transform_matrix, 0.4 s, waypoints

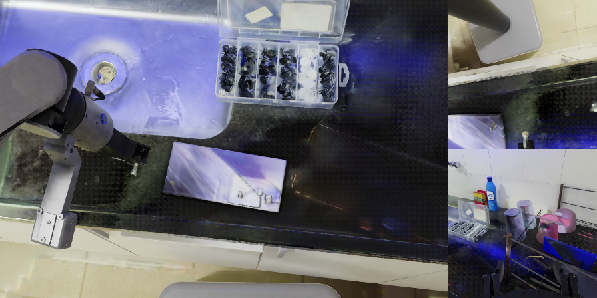R 258 -439 240, 90 33 -27, 34 -94 -1, 70. L 368 175 41, -1 -21 -98, 25 95 -20, 7. Camera 157 9 861, 27 4 -96, 2 -100 -4
right matrix: 0.257 0.344 0.903 0.258 0.081 -0.939 0.334 -0.439 0.963 -0.013 -0.269 0.240; gripper: 0.070
left matrix: -0.969 0.248 -0.006 0.368 0.244 0.947 -0.208 0.175 -0.045 -0.203 -0.978 0.041; gripper: 0.007

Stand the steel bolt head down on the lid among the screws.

left matrix: -0.906 0.389 0.169 0.368 0.232 0.788 -0.570 0.125 -0.355 -0.477 -0.804 0.057; gripper: 0.004
